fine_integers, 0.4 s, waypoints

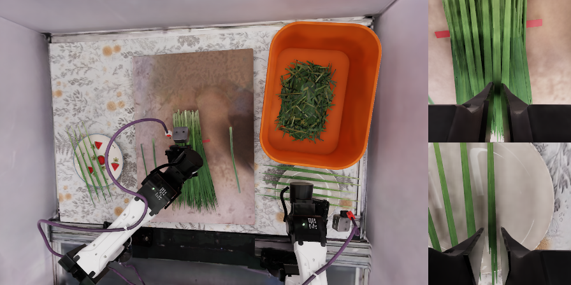R 232 -318 37, -3 -42 -91, -100 2 3, 21. L 332 68 83, 33 5 -94, 14 -99 0, 6. Camera 477 -119 872, -10 14 -99, 9 -98 -15
23194,-31804,3720,19508,-19837,4072,2126,33237,6801,8283,-30628,-2219,-5340,646

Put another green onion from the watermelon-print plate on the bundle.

22875,-31805,3049,19439,-19617,3726,600,33205,6825,7853,-30579,-2194,-5201,2180
